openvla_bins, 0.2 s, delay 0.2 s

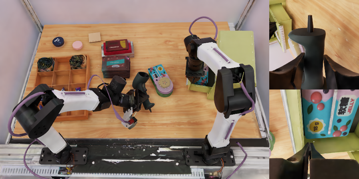R 271 -40 996, 19 33 92, 97 9 -23, 2. L 42 44 958, 83 26 49, -55 49 67, 35. Camera 936, -3 -48 -88

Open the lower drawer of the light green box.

129 119 114 128 126 123 49 128 128 128 128 128 128 0
